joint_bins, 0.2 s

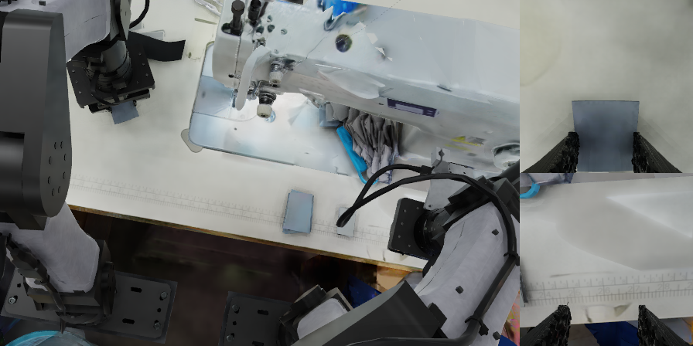R joints -43 71 37 -48 -6 -39, 158 -268 52, 17 -3 -99, -8 -100 1, 44. L joints 7 101 55 -44 -1 -24, 283 173 13, 1 0 -100, 50 -87 0, 36. Camera -3 -2 708, 30 -7 -95, 17 -98 12

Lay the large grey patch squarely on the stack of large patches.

109 142 139 129 122 111 121 128 128 128 128 128 128 92
